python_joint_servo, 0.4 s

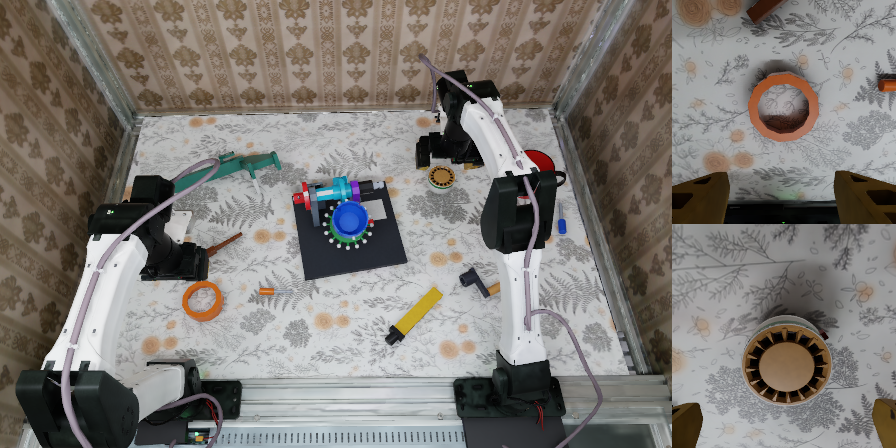R joints 7 138 131 -76 1 9, 489 -231 95, 12 0 -99, 0 -100 0, 86. L joints -4 67 62 -76 -1 0, 201 303 165, 14 1 -99, -1 -100 -1, 51. Camera -161 0 965, 50 2 -87, 0 -100 -2
right.servo_j([0.117, 2.400, 2.295, -1.332, 0.017, 0.151])
right.gripper.move(0.086)
left.servo_j([-0.066, 1.166, 1.081, -1.331, -0.009, -0.003])
left.gripper.move(0.051)

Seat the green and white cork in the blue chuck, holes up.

right.servo_j([0.116, 2.401, 2.267, -1.292, 0.014, 0.151])
right.gripper.move(0.085)
